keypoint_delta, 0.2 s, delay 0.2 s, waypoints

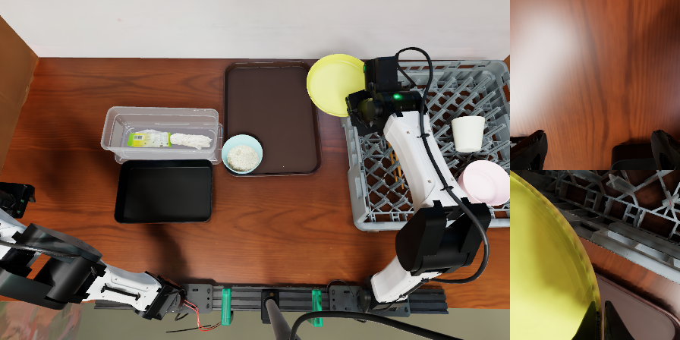R 257 726 413, 2 89 45, 33 42 -85, 3. L -536 720 150, -12 99 0, 9 1 100, 65. Camera 903, -1 94 34, 100 1 0

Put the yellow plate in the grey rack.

R553504486512507489506502495 L500500499500499506500500496
